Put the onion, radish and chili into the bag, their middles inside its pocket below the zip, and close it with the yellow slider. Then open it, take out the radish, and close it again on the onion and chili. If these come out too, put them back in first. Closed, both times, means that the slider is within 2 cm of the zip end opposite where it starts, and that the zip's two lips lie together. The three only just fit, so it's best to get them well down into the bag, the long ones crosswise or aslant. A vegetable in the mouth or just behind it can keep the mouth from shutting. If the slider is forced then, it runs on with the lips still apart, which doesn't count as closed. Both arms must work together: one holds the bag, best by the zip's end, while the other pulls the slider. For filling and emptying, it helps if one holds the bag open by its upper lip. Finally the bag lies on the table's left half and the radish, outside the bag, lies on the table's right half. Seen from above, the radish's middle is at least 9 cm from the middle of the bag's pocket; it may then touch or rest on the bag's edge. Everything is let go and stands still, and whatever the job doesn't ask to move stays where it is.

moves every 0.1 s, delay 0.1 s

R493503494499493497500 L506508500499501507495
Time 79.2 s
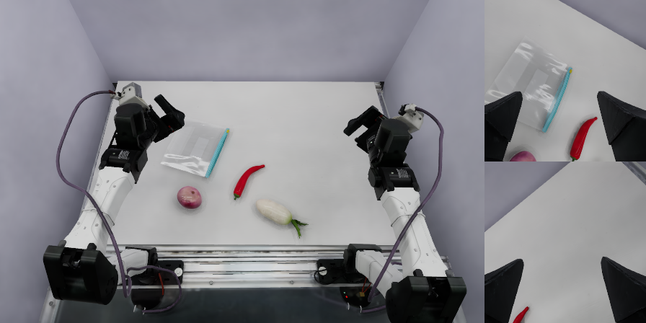C559 R585680384522535591582544464089 L443679391512539591585448511089

R486507489499486495500 L512516500498503515495
R480509484498480492500 L517524500497504522491
R476508481499476491500 L517530500496504526495
R475506481499474490500 L512531501497503528492
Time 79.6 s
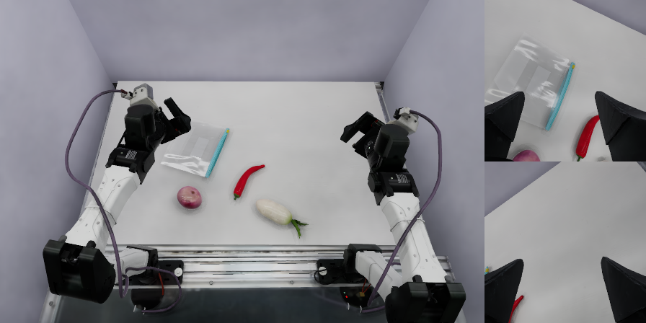C559 R581683380511536593588539474089 L449684390512543590591460507080

R474508481499474490500 L509529502498502529495
R473510481498473489500 L508526503499502529491
R473510481498473489500 L509524504500502529494
R473511480498472489500 L510522505501502529491
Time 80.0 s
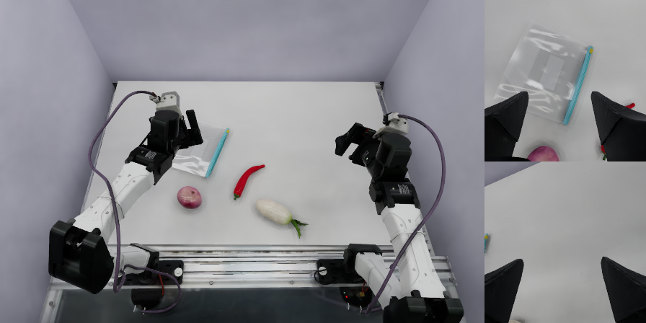C559 R575686375495537593594532492089 L454694389506549587598482504072

R473511480498472490500 L510520505501502528495
R473512479498472490500 L510519506501502528491
R473512478498472490500 L510518506502502528495
R473512478498473490500 L510517506502503528491
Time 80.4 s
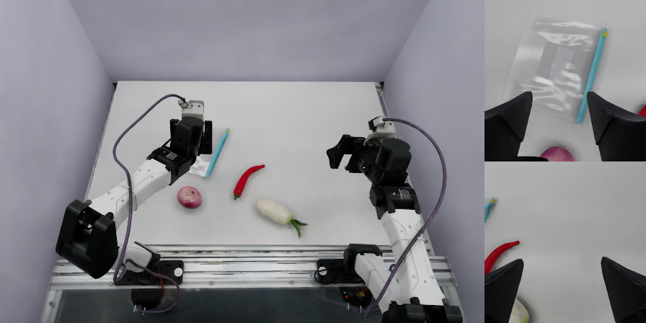C559 R568689370476541588596524515089 L459703389498553585600508498063

R472512477498472490500 L512516506502503527495
R472512477498472490500 L512515506502503527491
R471511476499471490500 L512515506503502527495
R471511476499471491500 L514512507503502526491
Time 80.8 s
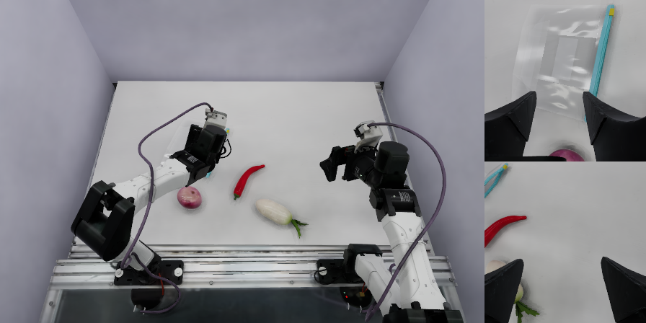C559 R562692364461545580592515536089 L464712388489554583594534490054

R471510476499472491500 L515509509504502526495
R472509476499472491500 L516506510504503525491
R472509476499472491500 L517504511505503525495
R473508477498472491500 L518505510504503525491
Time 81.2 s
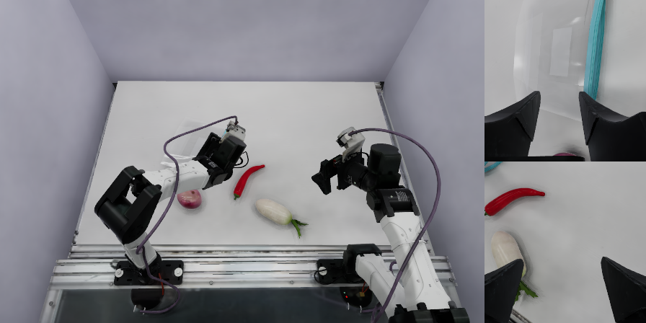C559 R555696358447551567581508558089 L469722388480553582581556483044

R474506478499472491500 L519505510504503525495
R480500484500479494500 L513499509505501518500
R482496486501481495500 L511497508505501516495
R484495488502483496500 L510495508505500514495
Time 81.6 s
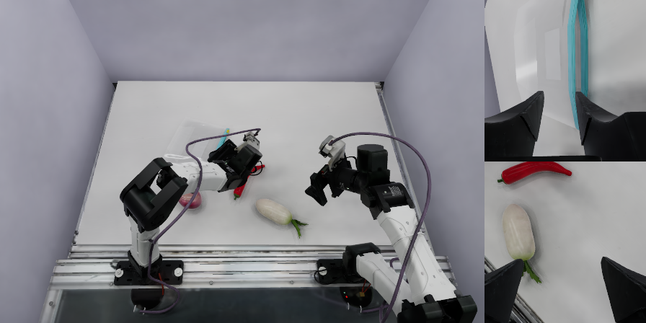C559 R549701352439559552567504574089 L473728388473550583565573477037

R483494488502482497500 L513496509505500514500
R486494491501486498500 L512497507504500511500
R487493491501487499500 L507493505504500508500
R488492492501488499500 L503488505505499504500
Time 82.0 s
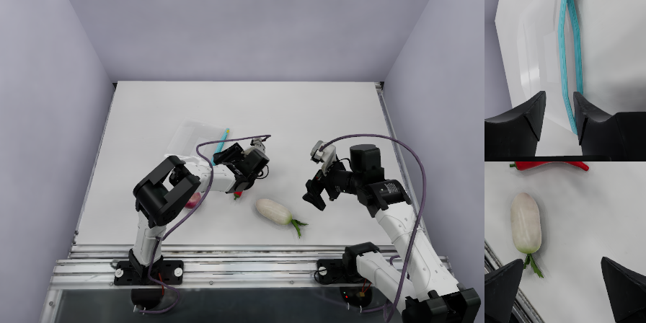C559 R546703349436563544557502582089 L476731389469546583555580476033

R487492492502488499500 L503486506505498502500
R487492492501489499500 L503487506505498501500
R487493493501489500500 L504488506505499500500
R488492493501489500500 L503490504504499500500
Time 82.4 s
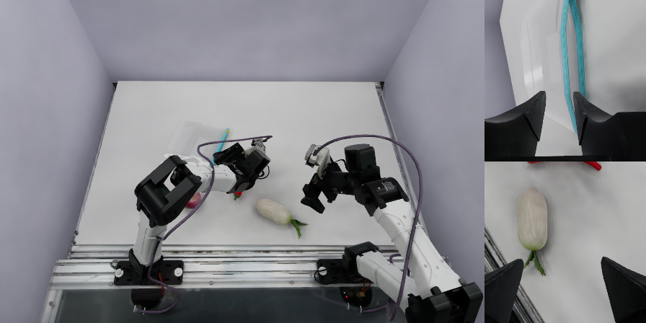C559 R543704346434565537549501587089 L476729390468544584554582478033

R491492496501492500500 L502494502
R492490497501493501500 L502497501
R493489498502495502500 L501498501
R494488499502496502500
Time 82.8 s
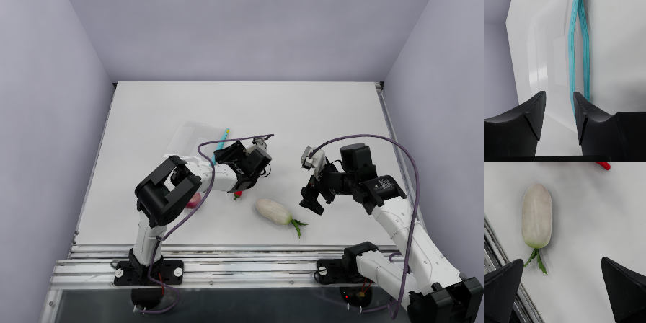C559 R542705345434567534545500589089 L477728390467542585553582480033

R494488499502496503500
R494488499501497503500
R494490499501497502500
R496494498
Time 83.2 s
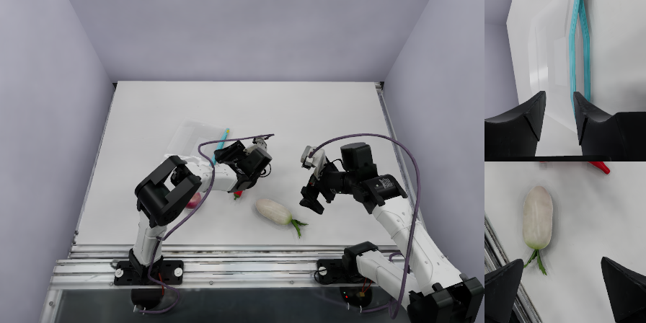C559 R542702346432565534544499590089 L477727391467541585553582480033

R498498498
hold
hold
hold
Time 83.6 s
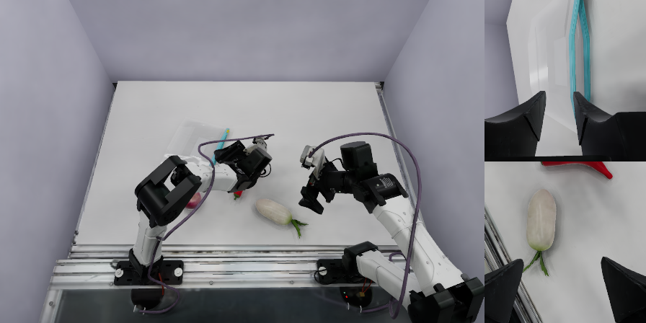C559 R541702345431565532542500591089 L477727391467541585553582480033

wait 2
L497511506
L495520513
L492526518
L489530520
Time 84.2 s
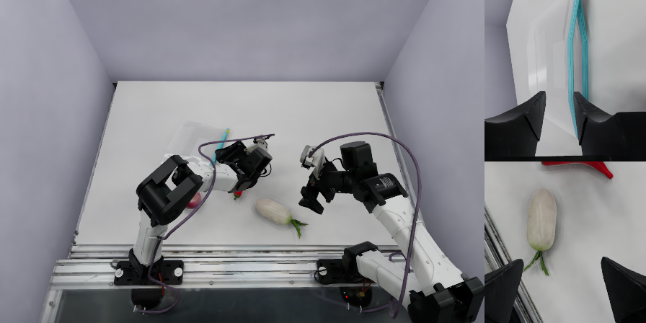C559 R541702345431565532542500591089 L477730393468541586554582481033

L486523521
L487516520
L488510519
L488508519
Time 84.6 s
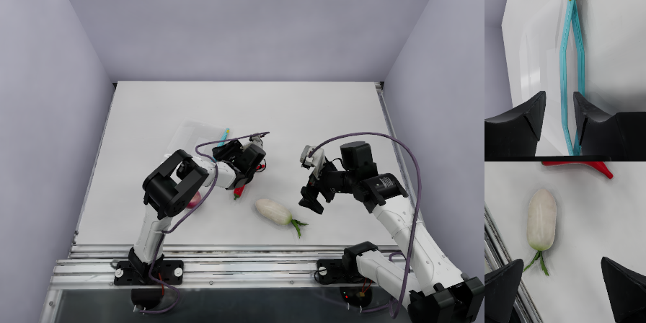C559 R541702345431565532542500591089 L473735399467541585554582482033

L490508515
L493508511
L498506506498501501493
L501503503498501500493
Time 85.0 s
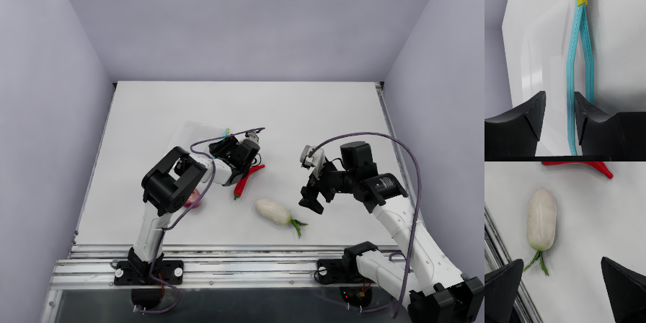C559 R541702345431565532542500591089 L471735402467541585554582481032

R496502500 L502500502498501500485
R491503501501500501500 L504497502499501500489
R480507501501501502500 L505495502499501500484
R471510503502502502500 L506493501499501500491
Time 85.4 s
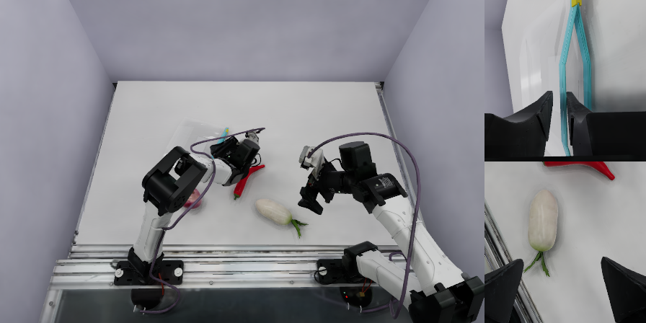C559 R539701344430564531540500592089 L471735403467541585553582481014

R463516504501504502500 L505492501498501500486
R460521506500507502500 L504493500498500500493
R464520509501509502500 L503492500
R463519511501510503500 L503492501499501497500
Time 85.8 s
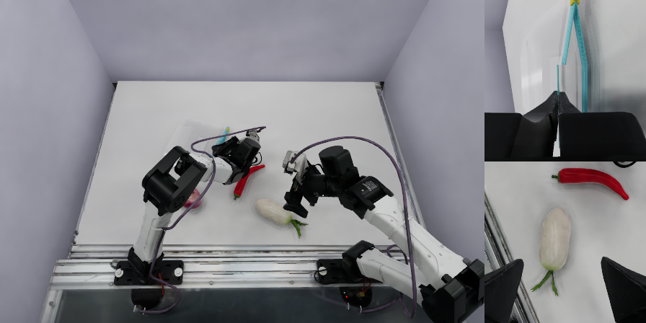C559 R528705343428564528537500593089 L471735403466541585552583480001

R462516513503510504500 L503492502498501495500
R463514512503509505500 L503491503498501494500
R461514512504509505500 L504488506497502489499
R459514511504509505500 L506483510496503484499
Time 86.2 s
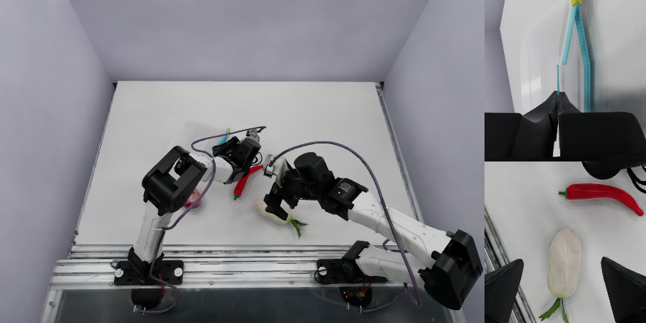C559 R515711343429563530539501592089 L472736402468544584553582477001

R461513510504508505500 L505480512495503482499
R460513510504508506500 L504477514495503479499
R459511511504509507500 L504478514494504478499
R460508511504508507500 L505482511493504479499
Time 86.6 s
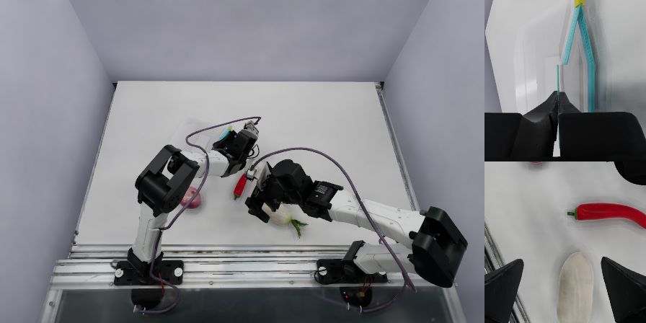C559 R504716343428562532541500591089 L472733406475551582563573473001

R457507510504508507500 L506483510493505479499
R454501511505508508500 L507482510493505478499
R453496512506507510500 L507482509493505479499
R452496512506507510500 L508480510493505478499
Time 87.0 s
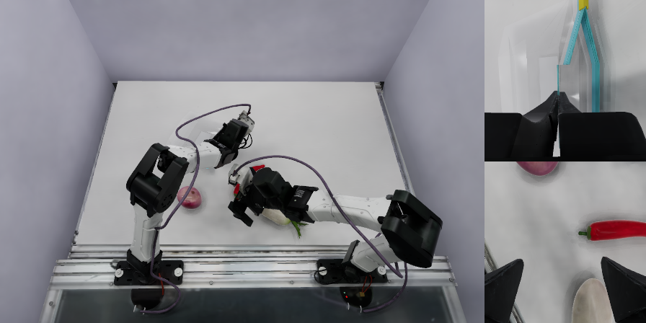C559 R490723343429562533543500590089 L472731409488561578574558466001

R454497512505507510500 L508478510494505478499
R456497511505507509500 L509479509494505479499
R467494509505506508500 L508480505496504484499
R473493508504506508500 L508482503497503488499
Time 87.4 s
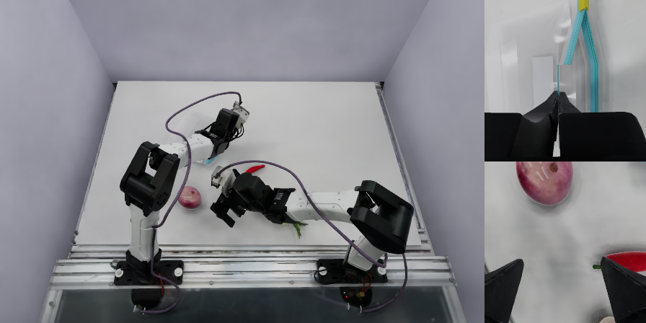C559 R479726344428559536544500590089 L473730412500567574581544461001

R476493508504506507500 L507484500499502492499
R476494508504506507500 L506484500500501493499
R478496507503505506500 L504483501501501494499
R482496506503505506500 L503482502501501495499
